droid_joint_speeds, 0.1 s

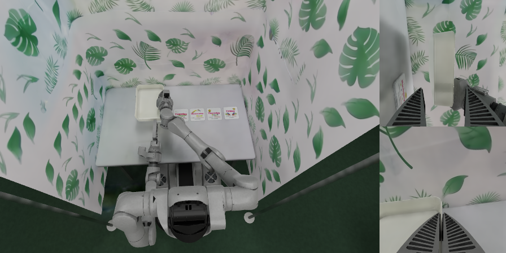R joints -47 11 -42 -65 47 -22 -48, 764 124 125, 88 10 -46, 1 -98 -19, 4. L joints 112 -4 2 -99 -82 1 -32, 538 175 111, 97 -7 22, -22 -4 97, 81. Camera -145 5 1351, 47 -3 -88, -5 -100 1

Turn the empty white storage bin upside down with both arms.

[0.00, 0.00, 0.00, 0.00, 0.00, 0.00, 0.00, 1.00, -0.25, -0.01, 0.00, 0.05, 0.00, 0.02, 0.24, 0.45]
